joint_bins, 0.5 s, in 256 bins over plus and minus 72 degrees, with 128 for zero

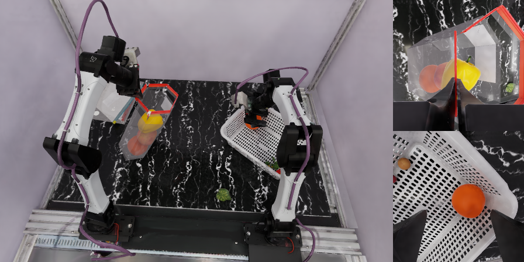R joints 3 118 107 -66 -26 -90, 447 -234 147, 18 45 -87, 97 6 23, 87. L joints -11 106 127 -78 10 -11, 391 199 313, 51 -26 -82, -10 -96 25, 2. Camera -188 -42 967, 55 4 -83, 6 -100 0

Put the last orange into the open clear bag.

127 131 127 133 135 125 255 130 132 135 123 129 130 0
